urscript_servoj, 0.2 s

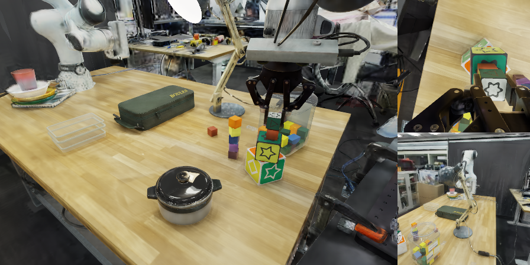R joints 14 -4 0 -162 0 159 74, 361 88 172, 0 0 -100, 88 48 0, 30. Camera 116 518 405, 66 -56 -49, -66 -75 -3
servoj([0.2404, -0.0632, -0.0013, -2.8256, -0.0039, 2.7713, 1.2953])
rq_move(169)

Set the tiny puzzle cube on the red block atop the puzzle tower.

servoj([0.2406, -0.0632, -0.0013, -2.8262, 0.0006, 2.7713, 1.2938])
rq_move(71)
